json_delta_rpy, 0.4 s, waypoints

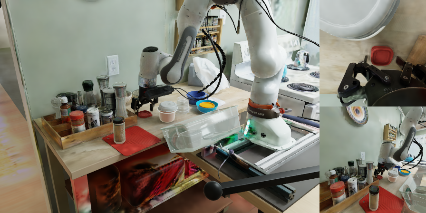R 452 319 11, 19 1 -98, -5 100 0, 87. Camera -598 973 572, 75 -54 -39, -58 -81 0

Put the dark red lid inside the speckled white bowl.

{"arm": {"position": {"x": 0.4, "y": 0.5, "z": 0.3}, "rotation": {"roll": 0.0, "pitch": -0.1, "yaw": 0.0}, "grip": 0.54}}
